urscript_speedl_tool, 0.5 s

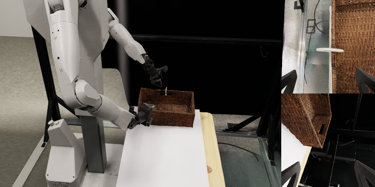R 68 1051 1337, 62 26 74, 17 -96 20, 80. L 143 1090 1737, 55 83 6, -9 13 -99, 84. Base. Camera 1277, 0 56 83, 100 0 0

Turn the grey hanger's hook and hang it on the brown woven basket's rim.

speedl(in_tool([0.000, 0.000, 0.000, 0.00, 0.00, 0.00]), a=5) # right
rq_move(25) # right
speedl(in_tool([-0.004, 0.008, 0.000, -0.01, -0.01, 0.00]), a=5) # left
rq_move(14) # left
set_base([0.000, 0.000, 0.000])
